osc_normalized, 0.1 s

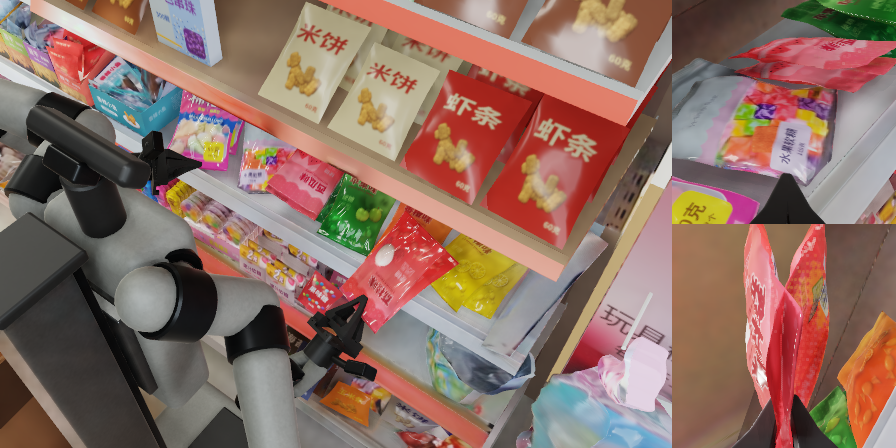R 277 -227 350, 86 -14 48, 42 -32 -85, 5. L 320 221 392, 78 -59 -21, -62 -70 -34, 0. Camera -287 -585 1365, 51 38 -77, 60 -80 0

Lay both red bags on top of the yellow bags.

[0.104, -0.094, 0.053, 0.028, 0.074, 0.001, 1.00, 0.000, 0.000, 0.000, 0.000, 0.000, 0.000, 1.00]
